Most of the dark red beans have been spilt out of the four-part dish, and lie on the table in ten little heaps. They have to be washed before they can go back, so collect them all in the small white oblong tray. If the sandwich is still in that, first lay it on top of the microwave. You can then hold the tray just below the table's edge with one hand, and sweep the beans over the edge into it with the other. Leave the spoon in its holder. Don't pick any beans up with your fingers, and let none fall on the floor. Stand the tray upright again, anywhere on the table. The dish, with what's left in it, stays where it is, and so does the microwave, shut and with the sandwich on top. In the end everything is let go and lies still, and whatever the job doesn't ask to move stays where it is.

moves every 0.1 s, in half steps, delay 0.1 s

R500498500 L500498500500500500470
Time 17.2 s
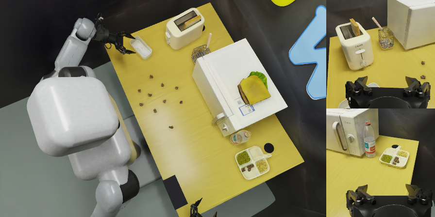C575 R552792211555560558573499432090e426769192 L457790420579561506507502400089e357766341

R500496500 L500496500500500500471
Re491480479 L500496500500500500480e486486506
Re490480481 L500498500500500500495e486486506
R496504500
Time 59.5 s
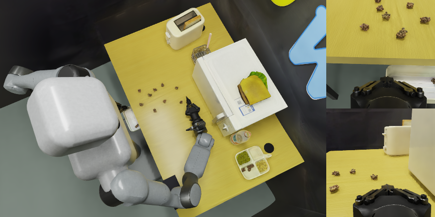C575 R531835360469526592595500532000e518765222 L441855346562574526542496409001e335735343

R497520505500498500500 L497500505
R483520502500496500500 L496500507
R476524499500494500500 L494500506
R479520498 L495500504
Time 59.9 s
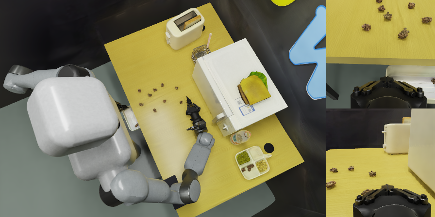C575 R531838361468525591594499533000e518766226 L441855347562574526542496409001e335735344

R477514497497496501500 L496502503
R471506496497492501500 L498502504
R464504495498492499500 L497500505
R466504496498492499500 L497500505
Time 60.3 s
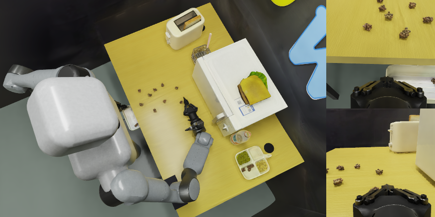C575 R526839361464525590593500537000e517766227 L440855348562574526542496409001e335734344

R471506496499492502500 L497500505
R472506494500494500500 L498500504
R471504496500494500500 L498500504
R463506494498492499500 L498500504
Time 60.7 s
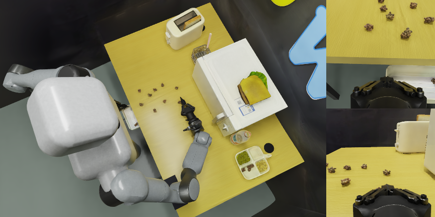C575 R521839360460525588591500541000e517766226 L440855349562574526542496409001e335734345

R464506495498494499500 L497500505
R469504495499494502500 L498500504
R470506493 L498500504
R471506496500496500500 L496500503
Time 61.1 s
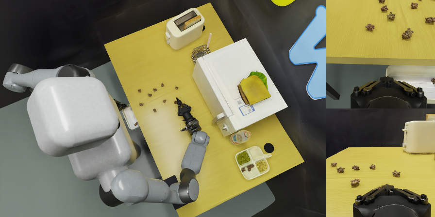C575 R515839360456525586589500545000e517767225 L440855349562574526542496409001e335734345

R463506494498494499500 L498500504
R465504493498494499500 L498502504
R470504493 L498502504
R472506494499496502500 L498500504
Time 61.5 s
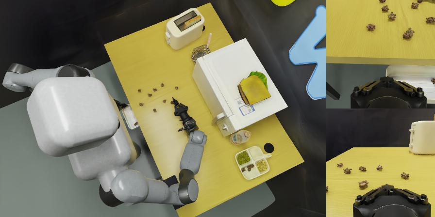C575 R509839359454525585588499548000e516767224 L440855350562574526542496409001e335734345

R467506494
R464506495498496499500 L498500504
R463506494498494499500
R472504494 L498500504
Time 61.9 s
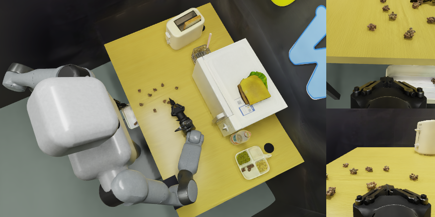C575 R503839359452525584586499550000e516767223 L439855350562574526542496409001e335733346

R472506494e487508491
R467506494 L498500504
R465504493499498502500
R465504493 L498500504
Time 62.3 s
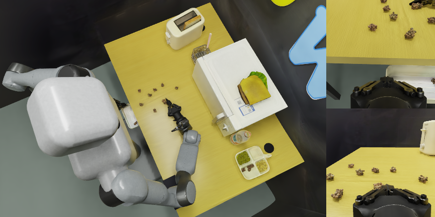C575 R498839358450525583586499551000e514768222 L439855351563574526542496409001e335733346

R472506494
R470506493
R468506492 L499500502
R465506493
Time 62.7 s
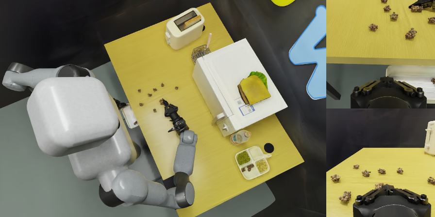C575 R493839358450525583586499552000e513769220 L439855351562574526542496409001e335733346

R465506493 L498500504
R470504493
R468504492
R467506494
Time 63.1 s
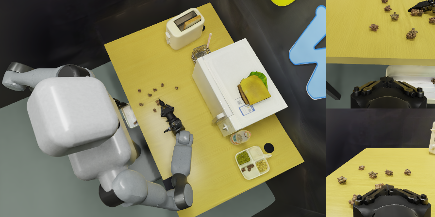C575 R487839357450525583586500552000e512770218 L439855351563574526542496409001e335733346

R464506492 L499500502
R464504492
R468506492 L499500502
R469506495498498499500
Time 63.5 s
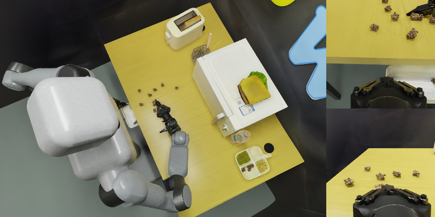C575 R481839357450525583586500552000e510770216 L439855352563574526542496409001e335733347

R467506494 L499500502
R464504492 L499500502
R464506492499498502500 L499500502
R470506493
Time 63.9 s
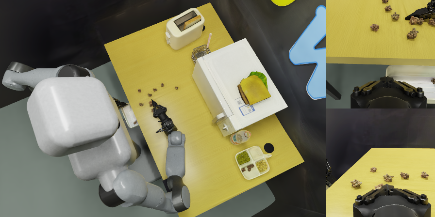C575 R475839356449525582585499553000e509771215 L439855352562574526542496409001e335733347

R470506493500496500500
R465506493
R463506494497496501500
R461506493
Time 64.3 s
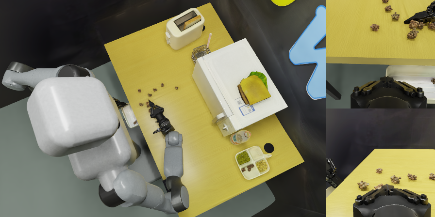C575 R471839356448525582584499554000e508771215 L439855352562574526542496409001e335733347

R472506494498496499500
R471506491e504498502
R468504492500496500500
R463506489499494502500
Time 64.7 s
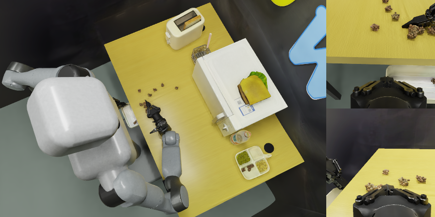C575 R465839355447525581583499555000e508771215 L439855352562574526542496409001e335733347

R468506492498494499500
R463506489498494499500
R463506489497494501500
R463506489
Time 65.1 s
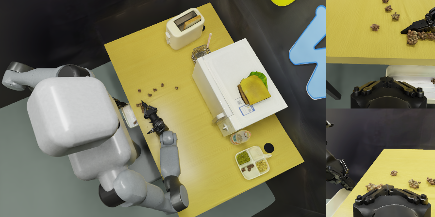C575 R460839354444525579581499558000e507772215 L439855352562574526542496409001e335733347

R469506490500496500500
R468506488
R467506489498496499500
R462506487497494501500
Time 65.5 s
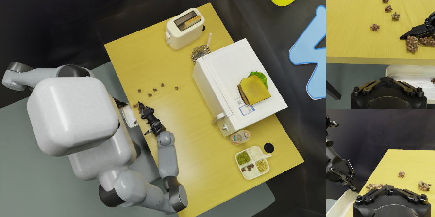C575 R455839353442525578580499560000e506772215 L439855352562574526542496409001e335733347

R473506490
R473506488
R467506485
R466506482498496499500
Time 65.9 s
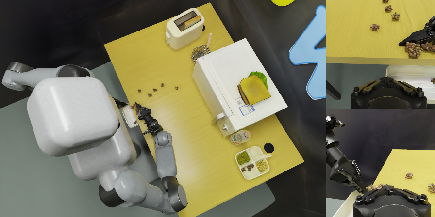C575 R450839352441525577579499561000e506773214 L439855352562574526542496409001e335733347

R468506483
R470506484
R470506484
R474496484
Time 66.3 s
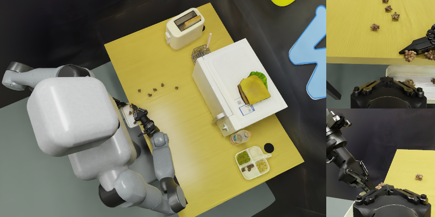C575 R444839349440525576578499562000e504773213 L439855352562574526542496409001e335733347

R476488485
R481486490
R492484494
R503484499
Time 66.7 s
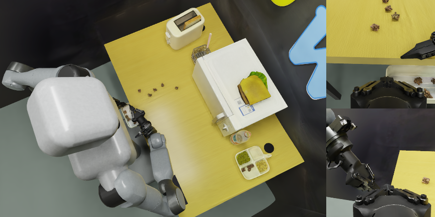C575 R441837348440526576578500562000e504772211 L439855352562574526542496409001e335733347

R508482502
R510482503
R510482503
R508486502
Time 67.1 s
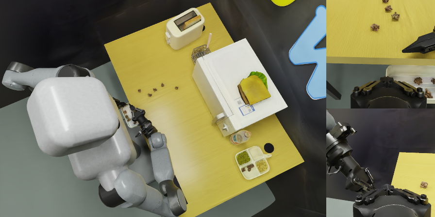C575 R442833348440526576578500562000e505771210 L439855352562574526542496409001e335733347

R508486502
R506488501
R504492502
R504494500
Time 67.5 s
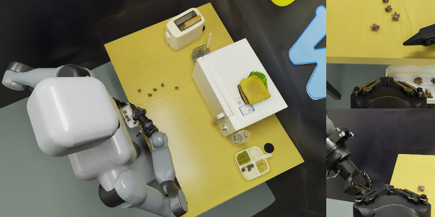C575 R444830349440526576578500562000e506770210 L439855352562574526542496409001e335733347

R506494501
R508494502
R507494504
R505494503
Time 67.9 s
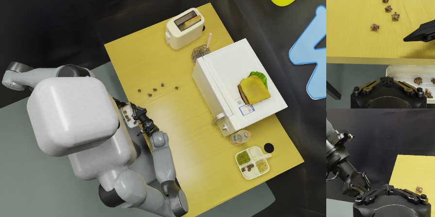C575 R445829349440526576578500562000e507770209 L439855352562574526542496409001e335733347

R506492501
R506492501
R508494502
R508494502
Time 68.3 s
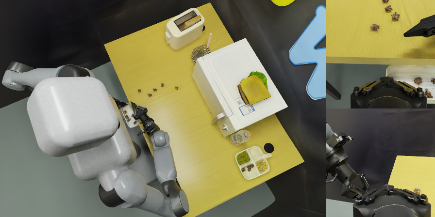C575 R446827350440526576578500562000e508769209 L439855352562574526542496409001e335733347

R508494502
R505494503
R504496502
hold
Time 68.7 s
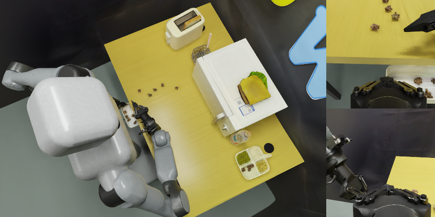C575 R447826350440526576578499562000e508769210 L439855352562574526542496409001e335732347

hold
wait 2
R508502502 L494500511497500501499
R517502507500502500500 L489500521
R525504513500506500500 L489500530
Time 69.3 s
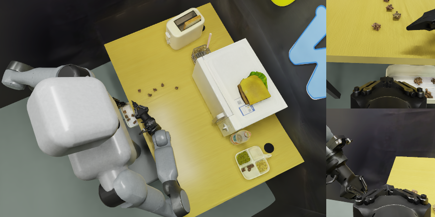C575 R449826351440526576578500562000e509769210 L437855354562574525542495410001e334731348

R523502512500506500500 L488500527
R520502513500506500500 L485500528
R515502510 L490500519
R519504510500504500500 L492502516
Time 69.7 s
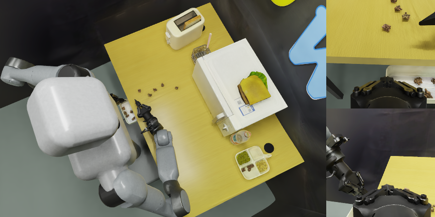C575 R452826353443526578581500559000e509769210 L435855359562574525542495409001e334729351

R525504513500506500500 L491500518
R528504515500506500500 L488500523
R527502517500506500500 L488500523
R527502517500506500500 L488502523
